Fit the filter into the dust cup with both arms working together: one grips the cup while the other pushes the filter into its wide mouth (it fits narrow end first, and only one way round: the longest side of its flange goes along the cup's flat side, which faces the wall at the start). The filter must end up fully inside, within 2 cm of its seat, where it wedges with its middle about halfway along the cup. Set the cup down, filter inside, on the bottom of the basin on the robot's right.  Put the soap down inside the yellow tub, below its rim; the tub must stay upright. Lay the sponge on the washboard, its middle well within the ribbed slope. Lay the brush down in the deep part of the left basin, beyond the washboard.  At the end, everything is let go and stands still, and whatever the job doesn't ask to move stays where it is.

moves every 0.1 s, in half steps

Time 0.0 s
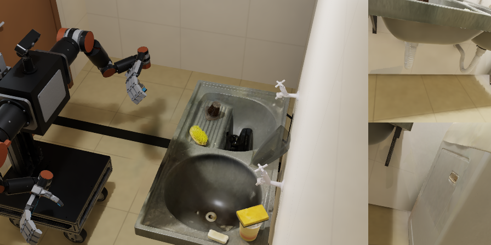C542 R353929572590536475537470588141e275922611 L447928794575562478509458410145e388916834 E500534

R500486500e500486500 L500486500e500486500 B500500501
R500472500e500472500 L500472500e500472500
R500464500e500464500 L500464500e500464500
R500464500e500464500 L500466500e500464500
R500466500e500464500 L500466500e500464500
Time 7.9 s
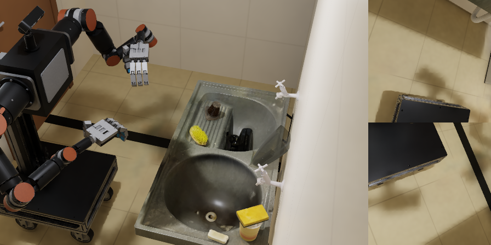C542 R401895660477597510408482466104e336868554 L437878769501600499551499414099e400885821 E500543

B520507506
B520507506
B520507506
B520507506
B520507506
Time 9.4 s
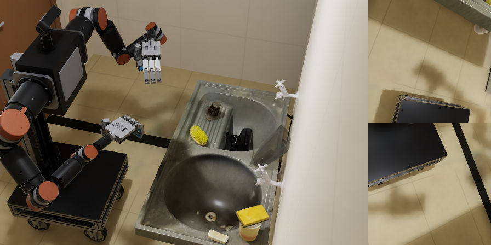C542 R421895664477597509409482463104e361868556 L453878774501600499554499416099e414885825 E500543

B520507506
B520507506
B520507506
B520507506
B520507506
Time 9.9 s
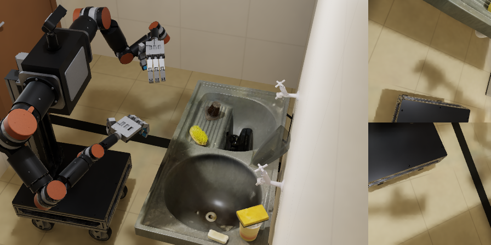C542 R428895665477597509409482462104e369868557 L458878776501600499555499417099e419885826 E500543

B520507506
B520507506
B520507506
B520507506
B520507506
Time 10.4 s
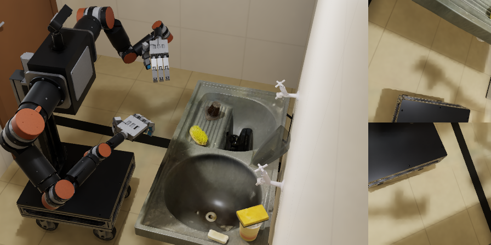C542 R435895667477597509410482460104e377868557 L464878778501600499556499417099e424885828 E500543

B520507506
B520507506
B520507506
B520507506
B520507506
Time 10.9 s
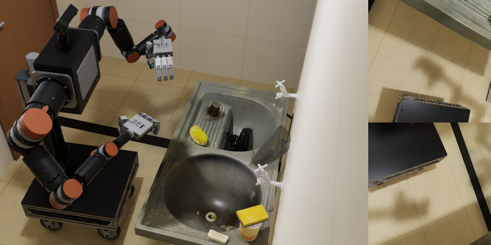C542 R441895669477597508410482459104e385868558 L469878780501600499557499418099e429885829 E500543

B520507506
B520507506
B520507505
B520507506
B520507506
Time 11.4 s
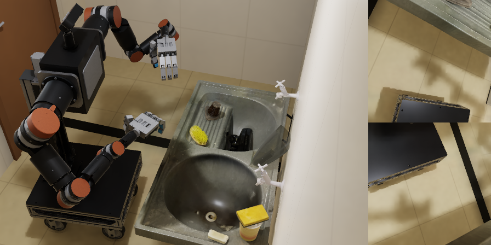C542 R448895670477597508411482458104e393868559 L474878782501600499558499419099e433885831 E500543

B520507506
B520507506
B520507506
B520507506
B520507506
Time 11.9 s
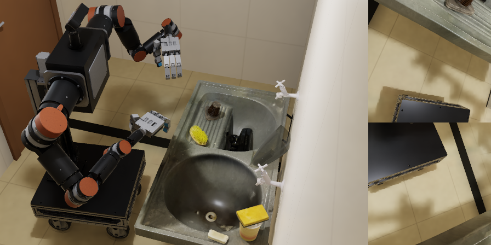C542 R455895672476597508411482457104e401868560 L480878784501600499559499420099e438885832 E500543

B520507506
B520507506
B520507506
B520507505
B520507505
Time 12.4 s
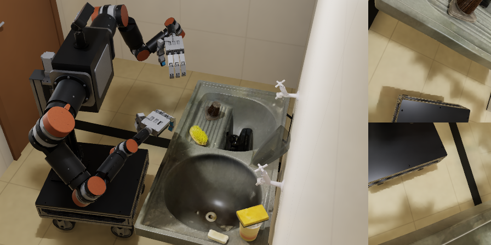C542 R461895674476597508412482456104e409868562 L485878786501600499560499420099e443885834 E500543

B520507506
B520507506
B520507506
B520507506
B520507506
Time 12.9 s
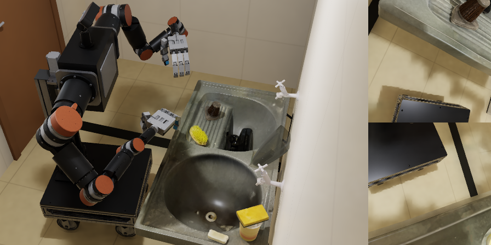C542 R468895676476597507413482455104e417868563 L490878788501600499561499421099e447885836 E500543

B520507506
B520507506
B520507506
B520507506
B520507506
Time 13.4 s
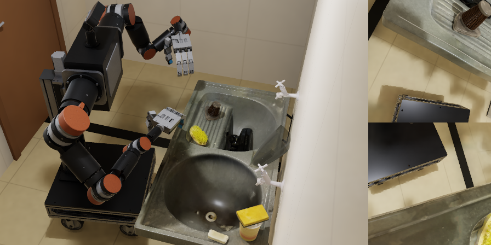C542 R474895678476597507413482454104e424868564 L495878791501600499562499422099e452885837 E500543

B520507506
B520507506
B520507506
B520507506
B520507506
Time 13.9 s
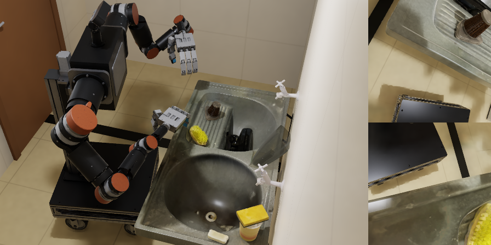C542 R481895680476597507414482453104e433868566 L501878793501600499563499423099e457885839 E500543

B520507506
B520507506
B520507506
B520507506
B520507506
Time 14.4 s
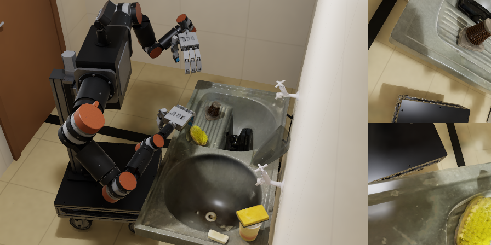C542 R487895682476597506414482452104e440868567 L505878795501600499564499423099e461885841 E500543

B520507505
B521507506
B521507506
B521507506
B520507506
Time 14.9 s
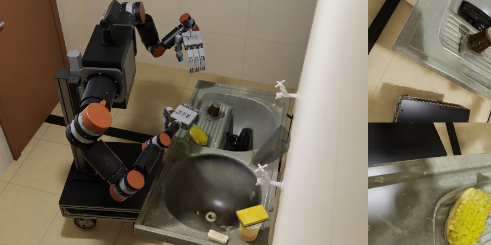C542 R493895684476597506415482451104e448868569 L510878798501600499565499424099e465885843 E500543

B520507506
B520507506
B520507506
B520507506
B520507506
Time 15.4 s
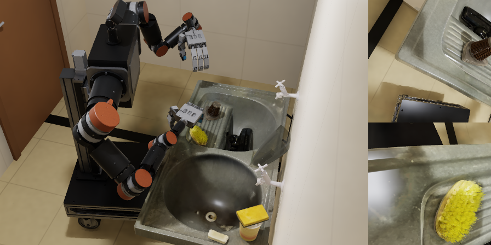C542 R500895686476597506415482450104e456868571 L515878800501600499566499425099e470885845 E500543

B520507506
B520507506
B520507505
B520507506
B521507506
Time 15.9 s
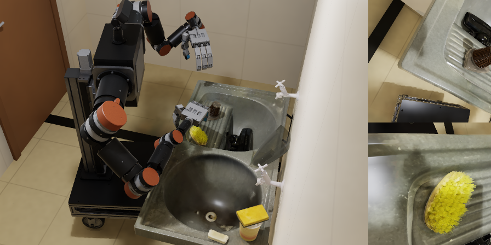C542 R507895689476597506416482449104e465868573 L521878803501600499567499426099e475885847 E500543

B521507506
B521507506
B520507506
B520507506
B520507506
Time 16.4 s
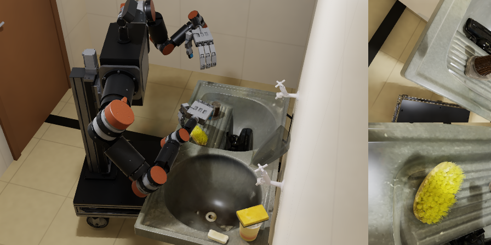C542 R514895692476597505417482448104e473868575 L526878806501600499568499427099e479885849 E500543

B520507506
B520507506
B520506506
B520506506
B520506506
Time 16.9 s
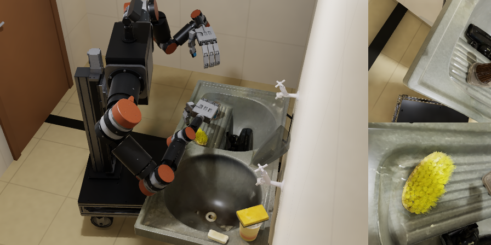C542 R520895694476597505417482447104e480868577 L531878809501600499569499428099e484885851 E500543

B520507506
B516506504
B511504503
B507503502
hold
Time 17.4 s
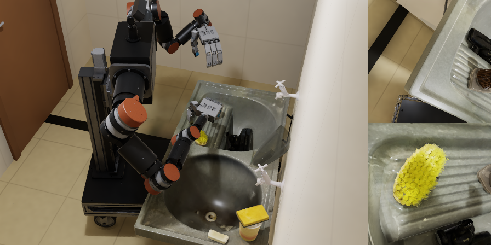C542 R524895696476597505418482446104e485869579 L535878810501600499569499428099e487885853 E500543

hold
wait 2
R502510496494508500500
R504520494490518498500
R504540490484532497494
R504560486476544495494
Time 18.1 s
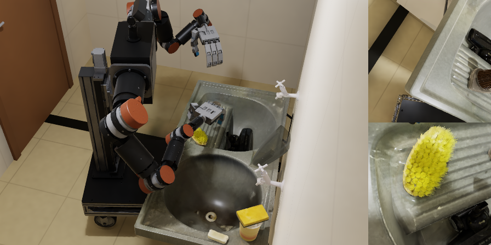C542 R527903693479598498408479466097e479876583 L535878811501600499570499428099e487885853 E500543

R500566490478540497496
R494568494482534497495
R490564498490518498491
R486556504498506500492
R494542502500502500495
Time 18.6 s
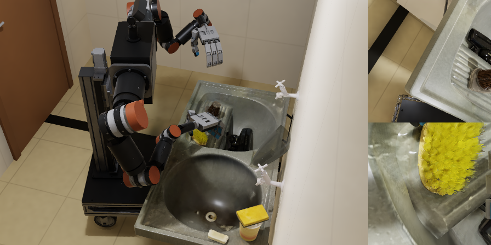C542 R525919692480598491403479487081e464887594 L535878811501600499570499428099e487885853 E500543

R496530502500500502495
R498520500500500502493
R498514500
R498508500
hold
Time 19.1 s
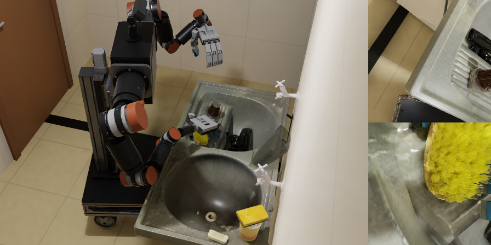C542 R525924692479597492403478487071e461888595 L535878811501600499570499428099e487885853 E500543

hold
hold
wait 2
R500500500500500500460
R500500500500500500460
R500500500500500500490
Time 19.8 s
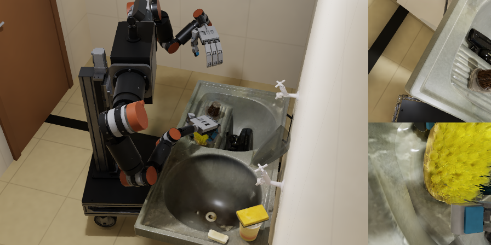C542 R525924692479597491403478487035e461888595 L535878811501600499570499428099e487885853 E500543

R500500500500500500494
hold
hold
hold
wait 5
R502492500
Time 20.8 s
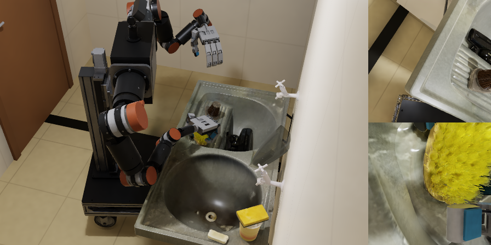C542 R525924692479597492403478487030e462888594 L535878811501600499570499428099e487885853 E500543

R504486500
R516478491496498498500
R527470485494496496500
R551468478490490492500
R569470472484484491500
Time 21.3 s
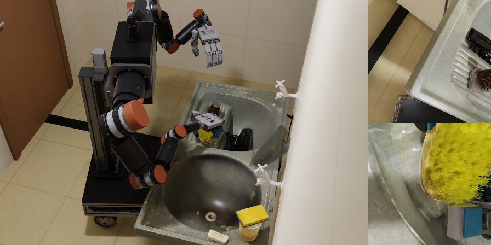C542 R533918689483597484404480483030e474882591 L535878811501600499569499428099e487885853 E500543

R589478471480478487500
R603486470475474483500
R605502474475474481500
R603514480477474481500
R592534485479476481500
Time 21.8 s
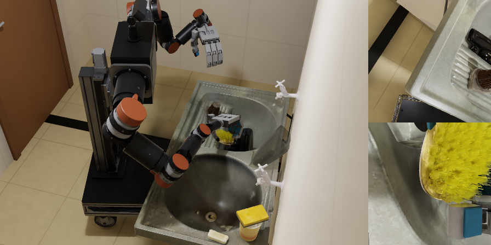C542 R559919682505592461408490462030e496865589 L535878811501600499570499428099e487885853 E500543

R578550489481478483500
R554556492488484488500
R538554493492488490500
R516540499496492494500
R508528500
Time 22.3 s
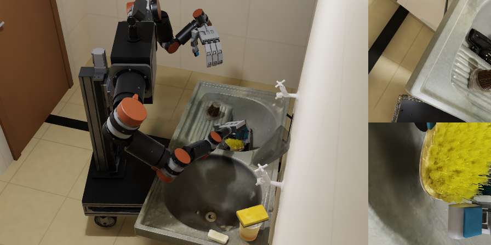C542 R571931681520587455413495452030e498866598 L535878811501600499570499428099e487885853 E500543

R502514500
hold
hold
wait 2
R502508500
R504516500
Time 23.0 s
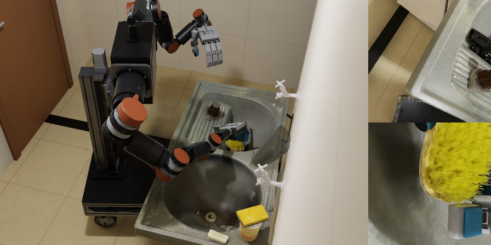C542 R572934681520587455413495452030e497868600 L535878811501600499570499428099e487885853 E500543

R508530498502498502500
R510542496504496504500
R506538498
R502530500
R502518500502498502510
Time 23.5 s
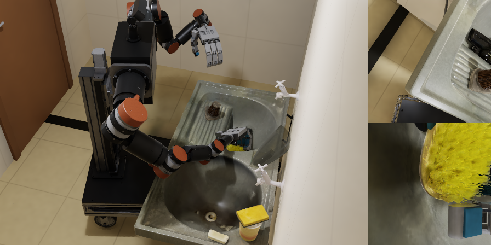C542 R573943680519588457414494449033e495871607 L535878811501600499570499428099e487885853 E500543

R500510502502498502510
R500504500498500500530e492506510
R500500500500500500529
R502498500500500500510
hold
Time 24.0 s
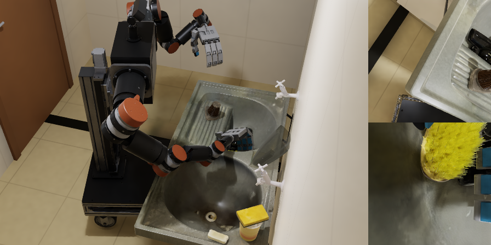C542 R573944680519588457414494449058e494872609 L535878811501600499570499428099e487885853 E500543

hold
hold
R500500500500500500513
R500500500500500500513
R500500500500500500507
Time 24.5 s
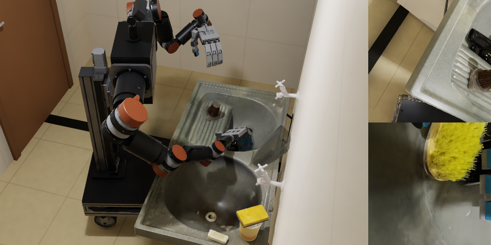C542 R573944680519588457414494449069e494872609 L535878811501600499570499428099e487885853 E500543

hold
hold
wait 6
R500490500
R500478500
R498456496502508498500
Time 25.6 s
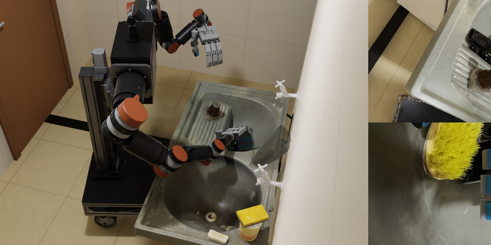C542 R573940680519588457414494450070e494872606 L535878811501600499570499428099e487885853 E500543

R496436494504516496500
R490416490510530492500
R487406484514544490500
R475400479518556489500
R471402473520564487500
